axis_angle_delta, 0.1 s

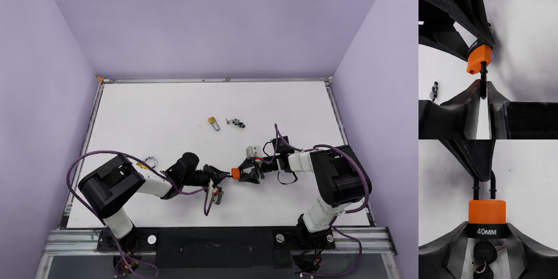R 236 -101 42, -4 94 -33, 100 4 0, 46. L 219 -36 60, 8 -91 -40, -65 25 -71, 7. Camera -156 7 953, 51 1 -86, 0 -100 -2

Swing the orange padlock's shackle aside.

right position: -0.1 0.2 0.2; rotation: 0.59 0.41 0.70 1.0; gripper: 0.1
left position: -0.5 0.2 0.2; rotation: -0.08 0.92 0.38 30.2; gripper: 0.0
